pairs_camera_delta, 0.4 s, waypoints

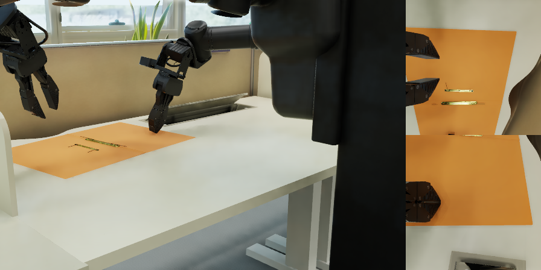R -155 -22 1582, -31 94 12, 57 9 81, 0. L -393 -65 1239, 15 77 62, 53 -59 61, 36. Camera 389, 0 -97 -25

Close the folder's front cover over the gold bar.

R: position x=+2 y=+2 z=+0 rotation rx=+0.1 ry=+0.0 rz=-0.4 | L: position x=-20 y=+80 z=-11 rotation rx=-13.6 ry=+0.7 rz=+4.0 grip=-1
